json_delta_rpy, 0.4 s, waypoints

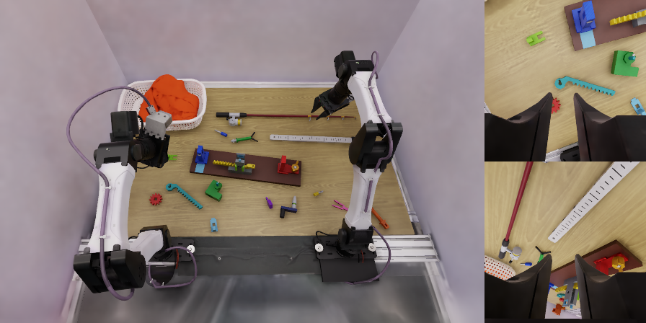R 464 -249 153, 21 10 -97, -84 -48 -24, 27. L 249 292 212, 59 -25 -76, -40 -92 0, 27. Camera -183 49 938, 49 -1 -87, -1 -100 1

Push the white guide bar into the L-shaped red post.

{"right": {"position": {"x": -13.3, "y": -62.6, "z": -54.6}, "rotation": {"roll": -4.1, "pitch": 9.9, "yaw": -23.4}, "grip": 0.33}}
